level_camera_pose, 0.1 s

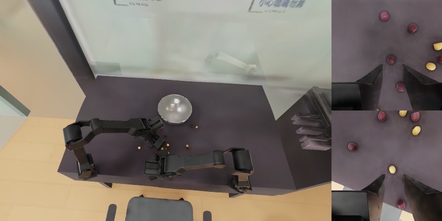R 9 891 240, -9 94 31, 96 0 29, 24. L -62 891 406, 21 95 25, 76 1 -65, 26. Camera 936, 1 83 56, 100 -1 0
R502723310491594531596500529024 L484723352521595525576501435026

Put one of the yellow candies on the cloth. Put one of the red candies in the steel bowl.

R502723310490595531596501529024 L485723352521595525577500436025
